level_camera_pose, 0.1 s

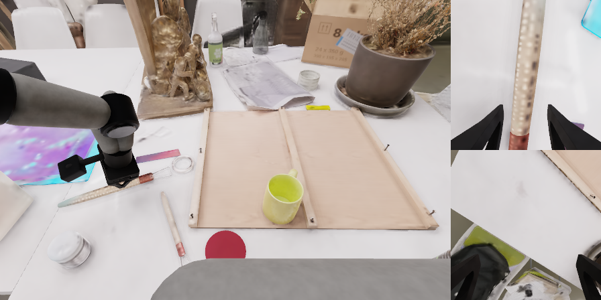R 581 194 311, 0 100 0, -64 0 77, 89. L -275 453 342, -33 94 8, -48 -24 84, 41. Base. Camera 503, -1 72 69, 100 1 0
R645548328500600500436500577089 L431613335467594508452476584041 B500500500

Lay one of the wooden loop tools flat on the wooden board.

L432615337468594508454477586041
